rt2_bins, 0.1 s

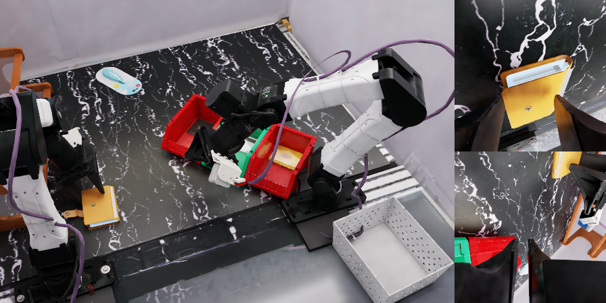R 146 -24 135, 7 69 -72, 8 72 69, 10. L 215 217 35, -7 -33 -94, -7 -94 34, 50. Camera -579 169 964, 63 -24 -74, -36 -93 0

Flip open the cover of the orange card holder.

0 128 128 128 128 128 128 228 128 124 133 128 127 128 104
